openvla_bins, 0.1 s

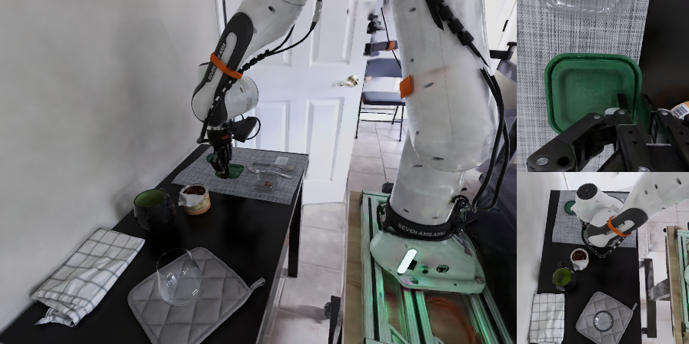R -111 5 886, 5 85 52, -26 51 -82, 14. Camera 541, -4 -85 -53

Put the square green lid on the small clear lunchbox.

128 128 128 128 128 128 1
